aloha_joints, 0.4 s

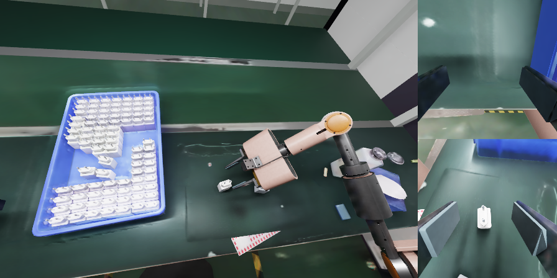R joints 142 -66 -117 -66 80 102 -76, 478 -219 91, -13 65 -75, 98 19 -1, 57. L joints -115 -86 102 -111 -13 131 -19, 458 405 97, 3 -3 -100, 2 -100 3, 78. Camera 346 -63 572, 47 -17 -86, -13 -98 13
[-2.001, -1.503, 1.777, -1.929, -0.229, 2.291, -0.337, 1.00, 2.470, -1.152, -2.046, -1.155, 1.401, 1.781, -1.333, 0.74]

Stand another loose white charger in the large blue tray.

[-2.001, -1.503, 1.777, -1.929, -0.229, 2.291, -0.337, 1.00, 2.469, -1.136, -2.043, -1.148, 1.410, 1.792, -1.357, 0.74]
